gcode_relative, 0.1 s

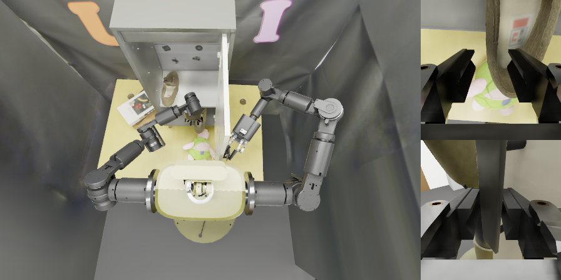R 172 -115 520, -80 54 -27, 56 83 0, 20. L 452 73 227, 2 1 -100, 7 -100 -1, 34. Camera -47 -27 1421, 31 -1 -95, 2 -100 1

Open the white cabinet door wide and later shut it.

T1 G91 G1 X0.0 Y0.0 Z0.0 A0.0 B0.0 C0.0 S16.2
T2 G91 G1 X-2.9 Y-2.1 Z4.9 A-0.2 B-1.0 C-0.1 S35.3
